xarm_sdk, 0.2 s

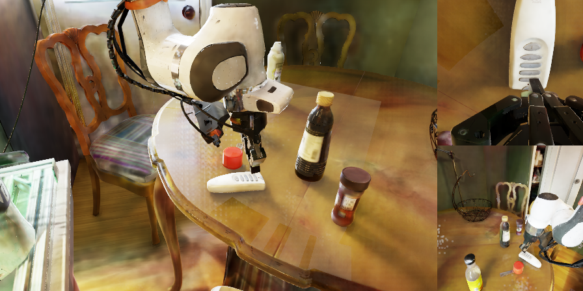R 502 46 49, 17 -3 -98, 20 98 0, 0. Camera 224 -419 456, 32 78 -55, 93 -37 1
arm.set_servo_cartesian([502.3, 46.2, 48.8, 179.7, 10.2, 168.7])
arm.set_gripper_position(0)

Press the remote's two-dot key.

arm.set_servo_cartesian([499.7, 43.9, 53.6, 179.8, 9.2, 168.9])
arm.set_gripper_position(4)
